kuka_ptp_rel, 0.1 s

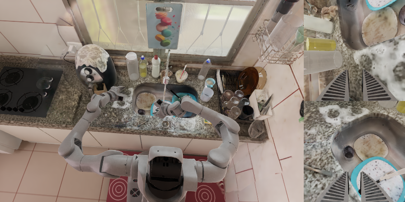R joints 5 -38 -65 -117 103 -68 -44, 465 57 193, 32 40 -86, 81 -58 3, 29. L joints 46 69 13 -106 19 3 -41, 630 324 217, 69 -25 -68, -67 15 -73, 33. Camera -115 49 1420, 48 3 -88, 7 -100 1

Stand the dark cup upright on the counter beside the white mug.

R: PTP_REL {A1 0.90, A2 3.09, A3 -1.28, A4 5.33, A5 2.61, A6 1.57, A7 -1.69}
R: GRIP(29.8)
